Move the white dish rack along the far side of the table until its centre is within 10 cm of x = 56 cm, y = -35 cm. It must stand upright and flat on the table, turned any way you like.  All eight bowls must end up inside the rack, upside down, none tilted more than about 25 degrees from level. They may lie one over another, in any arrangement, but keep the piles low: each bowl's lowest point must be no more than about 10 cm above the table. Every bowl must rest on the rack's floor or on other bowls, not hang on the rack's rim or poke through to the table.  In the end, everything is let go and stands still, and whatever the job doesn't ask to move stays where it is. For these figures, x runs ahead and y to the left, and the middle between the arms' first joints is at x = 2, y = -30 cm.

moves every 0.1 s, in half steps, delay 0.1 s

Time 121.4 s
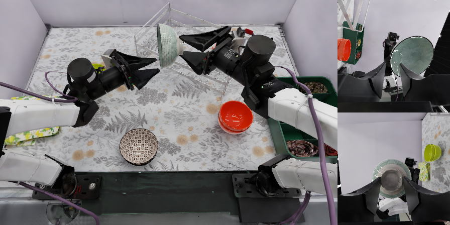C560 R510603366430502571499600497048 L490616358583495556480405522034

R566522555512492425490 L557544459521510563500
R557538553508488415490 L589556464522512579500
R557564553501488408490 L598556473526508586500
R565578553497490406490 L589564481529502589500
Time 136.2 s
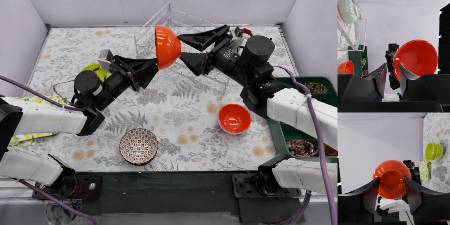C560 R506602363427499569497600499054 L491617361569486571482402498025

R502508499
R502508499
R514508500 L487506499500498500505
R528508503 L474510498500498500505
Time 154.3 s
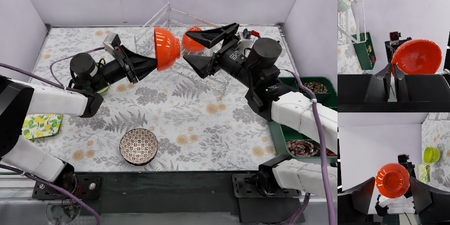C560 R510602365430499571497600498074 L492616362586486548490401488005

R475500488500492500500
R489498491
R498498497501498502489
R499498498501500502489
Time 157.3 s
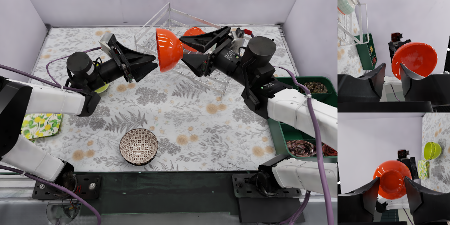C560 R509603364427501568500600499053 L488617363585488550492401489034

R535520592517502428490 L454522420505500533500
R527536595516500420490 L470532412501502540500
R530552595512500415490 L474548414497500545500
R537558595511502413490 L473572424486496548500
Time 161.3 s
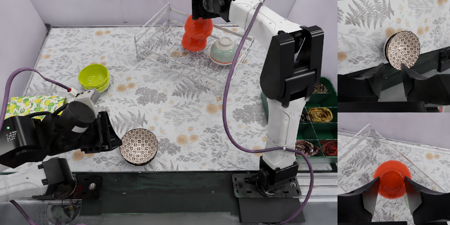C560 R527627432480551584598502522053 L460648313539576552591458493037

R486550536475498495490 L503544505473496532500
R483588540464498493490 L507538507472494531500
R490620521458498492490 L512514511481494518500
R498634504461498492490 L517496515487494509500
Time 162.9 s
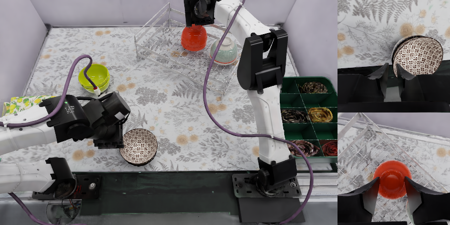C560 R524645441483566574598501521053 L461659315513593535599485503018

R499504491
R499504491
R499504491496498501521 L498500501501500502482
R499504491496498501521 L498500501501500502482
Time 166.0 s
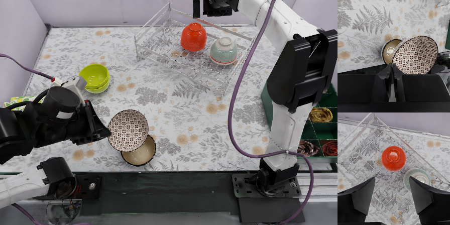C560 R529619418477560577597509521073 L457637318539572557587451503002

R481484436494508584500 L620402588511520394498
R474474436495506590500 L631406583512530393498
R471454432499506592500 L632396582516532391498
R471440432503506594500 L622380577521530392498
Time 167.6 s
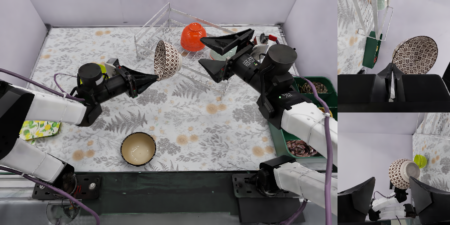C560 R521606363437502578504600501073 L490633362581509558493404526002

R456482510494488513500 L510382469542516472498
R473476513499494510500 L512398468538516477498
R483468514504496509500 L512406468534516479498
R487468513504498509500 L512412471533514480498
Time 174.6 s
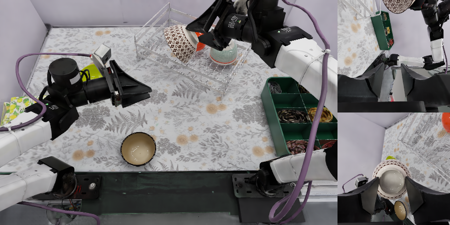C560 R517606382437535569562577518056 L487620336590516540525405481037

R549566544506498402490 L491582419520508588500
R547564541506496402490 L485580423522506591500
R551560540506498402490 L478578428525504591500
R548562550509498405490 L473572434530502591500
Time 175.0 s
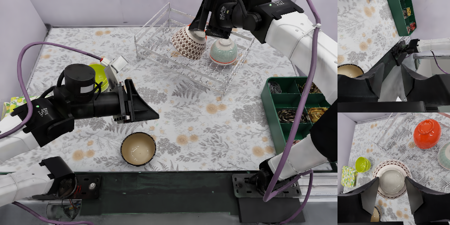C560 R521611391454552572587543524056 L491627321584542534553423464037

R546564561508500408490 L469568439533500589500
R530568566504500430490 L466564446535498588500
R517570568499502452490 L464566454536494589500
R512556550497502471490 L460582476533492589500
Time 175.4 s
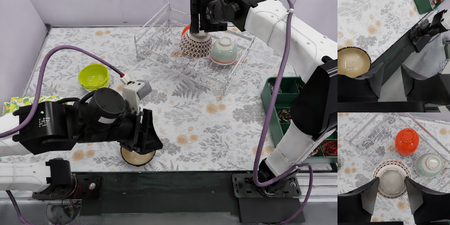C560 R523620401473562574596509527056 L492633305569565533570453446037

R508536538499504481490 L458594495529488586500
R508508523502502489490 L455602518521482575500
R508490516506502494490 L456592527515482562500
R507486510506502494490 L466558525512486543500
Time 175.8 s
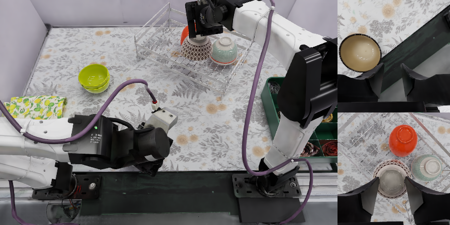C560 R523628405478566572596502527056 L490650301537584540581492442037

R507490507504504495490 L475536519508488530500
R509492506503504493490 L480512516507490517500
R509492506503504493490 L481498515507492510500
R508494504501502494490 L480492513506492508500
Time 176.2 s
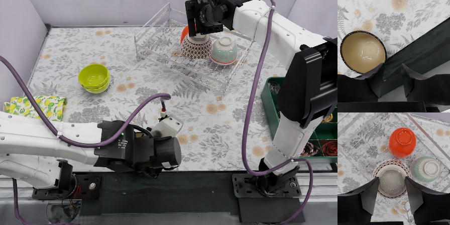C560 R523626406479564573596501527056 L489657302525587542582504444037

R506502501 L482490512506492508500
R505510497 L482490512506492508500
R504514495 L482490512506492508500
R503512493 L482496512504494507500
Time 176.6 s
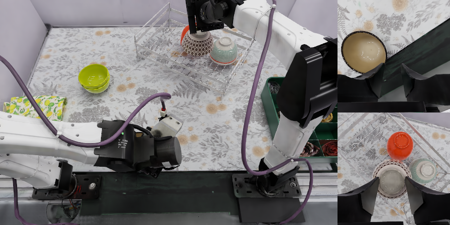C560 R524625408480563575596499526056 L488656303524587543583504444037

R501510494 L482500509503496508500
R501506494 L487502506502498506500
R499502496 L492502503
hold
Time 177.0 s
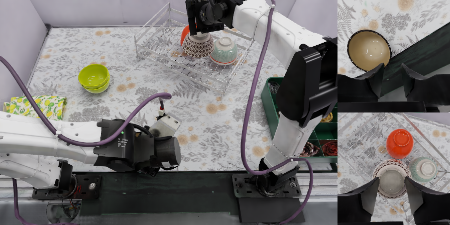C560 R524626407481565574596499526056 L486656304521587545584508446037

hold
L504500499
L504500499
L504500499
hold
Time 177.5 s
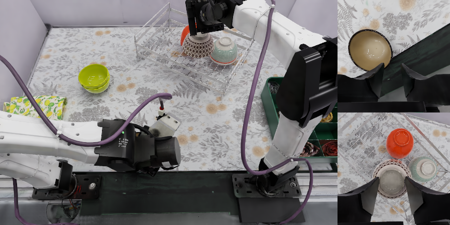C560 R524626407481565574596499526056 L486656304520587545584509446037

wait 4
R502520499 L504518507499496506500
R501542497 L504536514498492511500
R502578496 L504544517497492514500
R501602497 L504540514497492514500
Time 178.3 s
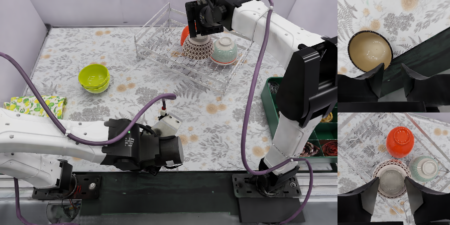C560 R524630406481566572596498526056 L486659305515588545584512448037

R498594504507500503490 L507526510498494508500
R493578512513500506490 L508520509499496506500
R489550519516500506490 L504522509497496507500
R490536521514502507490 L502522511498494508500
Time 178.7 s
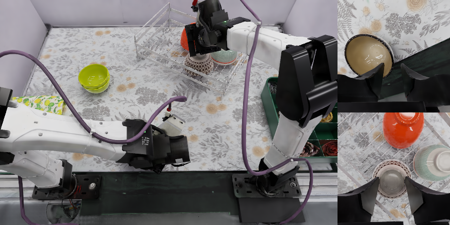C560 R525647403482569570596498527056 L486664307508589545585517450037

R492520520512502504490 L502516506499496506489
R497512517509502503490 L503510501499498503489
R499512510 L499502498500500500492
R500514507
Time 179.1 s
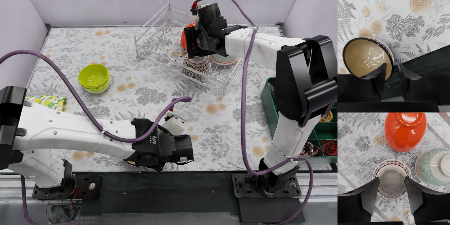C560 R524649405480565573596499527056 L487666308504589545585520452027

R502516503
R502518503
R504518502 L499500498500500500491
R501512502 L499500498500500500490
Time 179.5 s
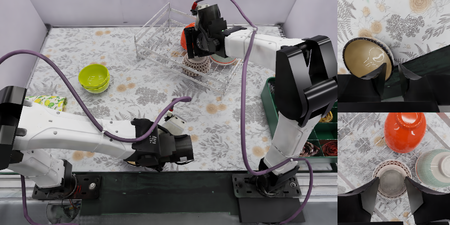C560 R524649405480564574596499527056 L487666308504589545585520452026

R501506502 L499500498500500500493
R502504499
R503504498
R503504498
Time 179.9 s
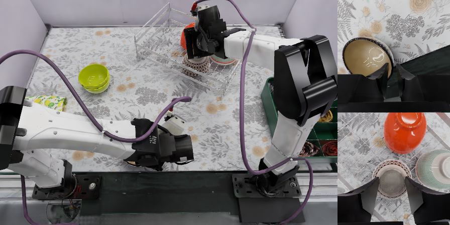C560 R524650406481563575596498526056 L487666308504589545586520452018

R502504496
R502506496497500499518 L498500501500500500482
R502504496497500499518 L498500501500500500482
R502504496497500499517 L498500501500500500490
R502506496 L497500499499502503495
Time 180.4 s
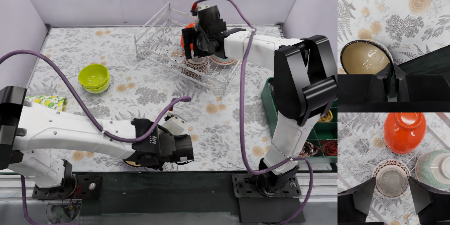C560 R524650406481563575596498526072 L487666308505589545586519453006

R502506496 L496500501499502503495
R502506496 L496500501499502503495
R502504496 L496500498
R501504497
R499504496 L496500498
R499504496 L496500501
R501504497 L496500501
R501504497
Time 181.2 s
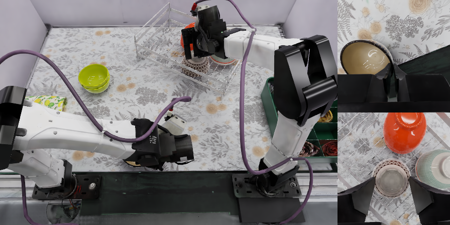C560 R524650406481564575596498526073 L487666308505589545586519453006

hold
hold
hold
hold
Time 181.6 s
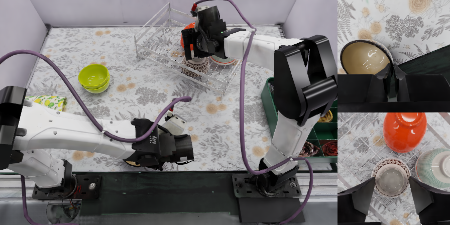C560 R524650406481564574596498526073 L487666308505589545585520452006

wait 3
R499470496 L502482499502498492495
R503440491 L502464499503498483495
R511388473 L503420501504498463495
R517334460506500506500 L503382501508498447495
R514314442508504526500 L500360507509498434495
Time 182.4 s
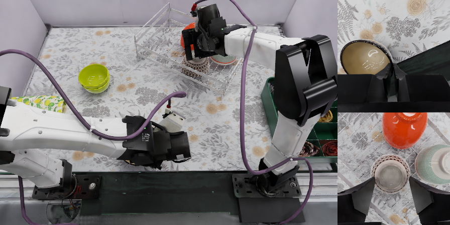C560 R525648403482568571596497526073 L487660308513588546587512452006

R513320429507506546500 L501358512509498434495
R508370425500510565500 L503380537509500434495
R505416432494512577500 L510398558507502435495
R500456432488512583500 L524404578508504430495
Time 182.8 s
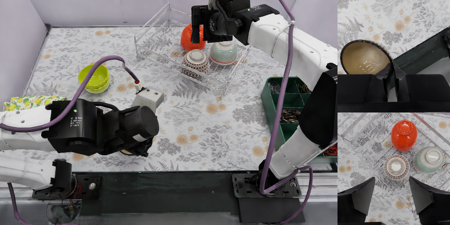C560 R527623395472560575596515524073 L486638311541576550587484454006

R489464437490510586500 L541396586510510421495
R482444445496510592500 L557382585514516413495
R478422450503510594500 L565370586517520407495
R480410453507510596500 L568356584522522403495
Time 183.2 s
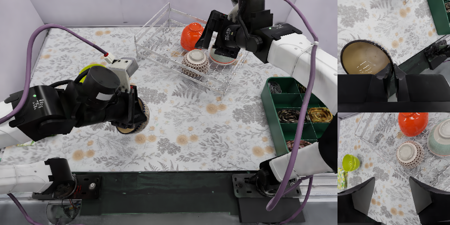C560 R528624384457555572585551512073 L483628326557562553582459460006

R480410453509510595500 L568344584526524398495
R482412452508510594500 L567332582530524398495
R485412452508512594500 L563322580532524394495
R488408453508512594500 L557326570532524401495
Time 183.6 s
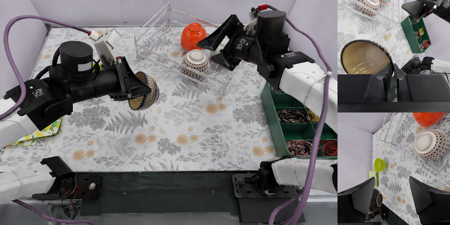C560 R527618376445536575558581504073 L487617341574537557563434460006

R492406452508512594500 L546328558534522407495
R482406452506508592500 L537344533534522424495
R470406448505504590500 L526362514535520438495
R448418458504494567500 L517386493532518454494
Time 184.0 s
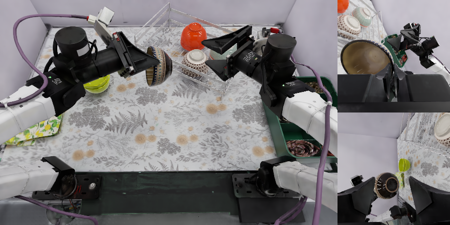C560 R525612368440515579521598498073 L492605354582510557539419457006

R434430470504486545500 L512406485529514464495
R449440489506490527500 L508426483525512473495
R464456500507494517500 L506438484522510478495
R483454504511500512500 L504446485521510481495
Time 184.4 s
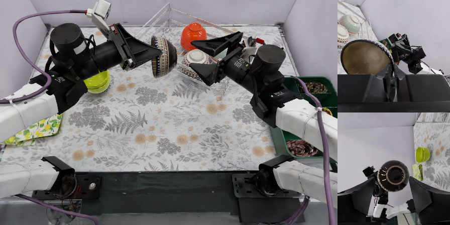C560 R515609363432506573502600494073 L493599355584499555530417453006

R494446506514502510500 L506448487519508482495
R499444506516502509500 L504450488520506484495
R501446504516504509500 L502452492520504487495
R501452504516504509500 L501458494518502488495
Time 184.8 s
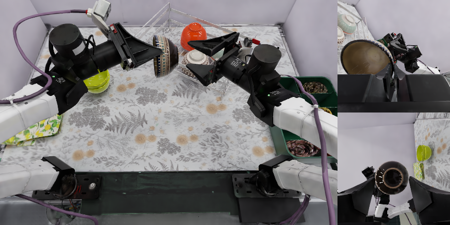C560 R513609363432506573500600493073 L494597353585496552526417451006

R501454504514504507500 L501464497517502489495
R502456503514502507500 L500470500514500493495
R501466502511502505500 L498478501511500495495
R502482499507500503500 L498486501506498498495
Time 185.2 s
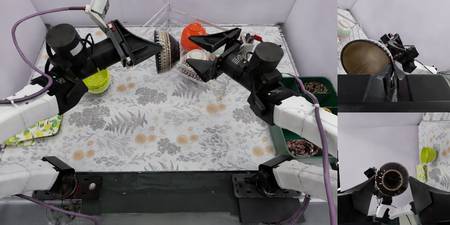C560 R513604363432500574497600498073 L494593353586489550521419446006

R502496499 L498492501
L498498504
hold
hold
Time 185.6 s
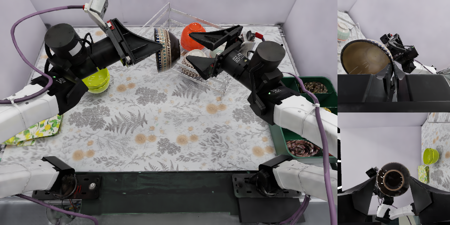C560 R513602364433498574496600500073 L494592353586488550521419445006

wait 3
R486504497498496497500
R473508496497490495500
R474506498497490495500
R481510501497494495500
R489518502495496496500
R491518501495496496500
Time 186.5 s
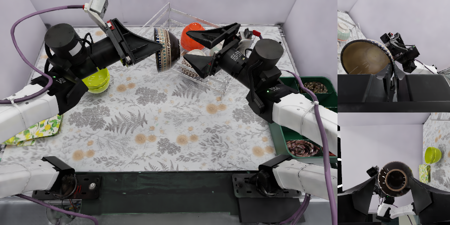C560 R512601363431497572496600500073 L494592353586488550521420444006

R491518501495496496500
R491518501495498496500 L500496500
R493516500497498495500 L500494500
R494510499 L500494500
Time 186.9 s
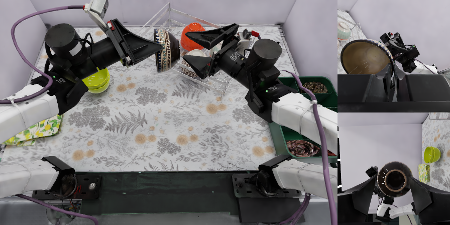C560 R511602364431498572497600499073 L494593353586489550521419445006

R498506501 L500494500
R500506500 L500492500
L500492500
L500492500
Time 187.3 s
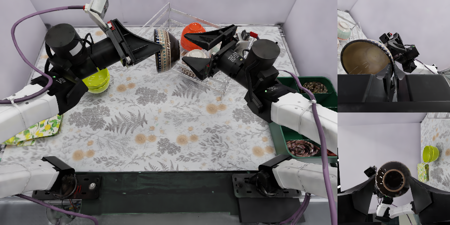C560 R510603363430500572498600498073 L494593353586489550522419445006

L500494500
hold
R500496500
R500496500
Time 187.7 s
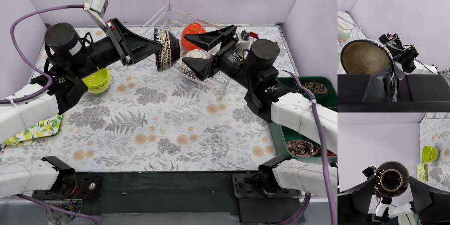C560 R510604363430500572499600498073 L494592353586488550521419445006

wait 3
R491498497498496501500
R481498496498494501500
R472500495498492501500
R469504497497492499500
R480504499497494499500
R489500502
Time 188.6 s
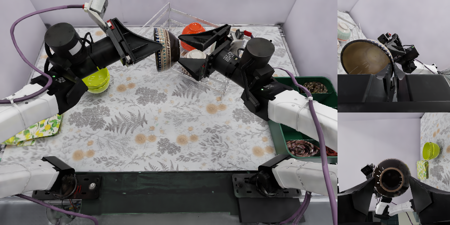C560 R506604362427501569499600498073 L494592353585488551521419445006

R498498501
hold
hold
R498502501498500501491
R499502503498500501491
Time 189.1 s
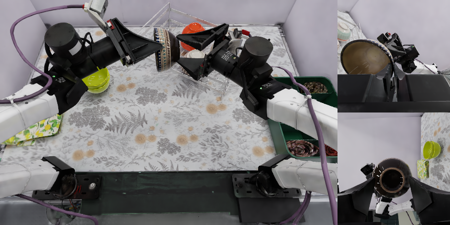C560 R506603362427501568499600498072 L494592353585488551521419445006

R499502503498500501493
hold
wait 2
R500500500500500500492
R500498500500500500492
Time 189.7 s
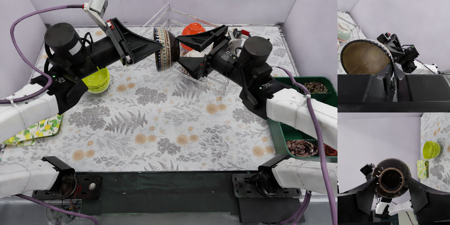C560 R506603363427501568499600497065 L494592353585488551522419445006

R500500500500500500492
hold
hold
hold
R501498497500500500460
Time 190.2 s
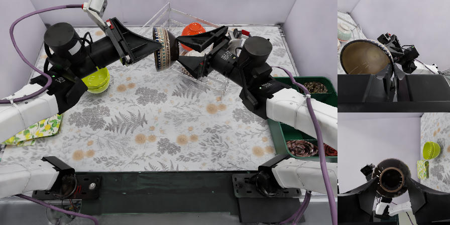C560 R506604363427501568499600497061 L494592353585488551522419445006

R501498497
R499500498500500500460
R499500498500500500460
R499500498500500500460
